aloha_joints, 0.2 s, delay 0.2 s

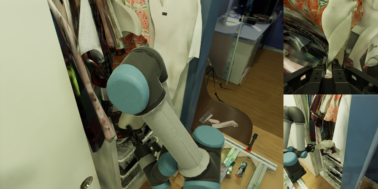R joints -160 -54 162 -126 -230 -128, 329 97 130, 91 -34 24, 4 -49 -87, 10. Camera -105 535 846, 49 -60 -63, -77 -64 0
[-2.787, -0.942, 2.822, -2.202, -4.020, -2.241, 0.12]

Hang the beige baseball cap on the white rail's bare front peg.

[-2.804, -1.353, 2.807, -2.023, -4.054, -2.567, 0.00]
